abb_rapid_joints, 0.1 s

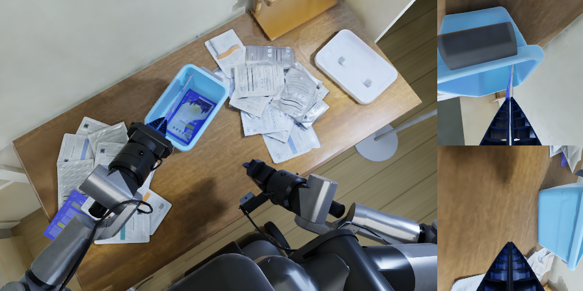R joints 32 -56 13 -142 166 -43 27, 265 -240 83, 61 21 -76, 72 25 65, 0. L joints -60 34 -59 -98 -142 -43 81, 486 -98 179, 50 -60 -62, 86 44 26, 1. Camera 191 -97 1009, 18 -11 -98, -53 -85 0
T_ROB_R: MoveAbsJ [31.9,-56.0,12.9,-142.3,166.5,-43.3,27.4], vmax, fine, tool0;
T_ROB_R: g_MoveTo 0.0;
T_ROB_L: MoveAbsJ [-60.1,34.4,-58.7,-97.5,-141.5,-43.2,81.4], vmax, fine, tool0;
T_ROB_L: g_MoveTo 1.4;

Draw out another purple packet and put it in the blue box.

T_ROB_R: MoveAbsJ [32.3,-54.7,11.9,-142.3,165.5,-43.6,26.2], vmax, fine, tool0;
T_ROB_L: MoveAbsJ [-57.9,31.5,-60.3,-92.4,-143.8,-39.0,82.6], vmax, fine, tool0;
T_ROB_L: g_MoveTo 0.0;
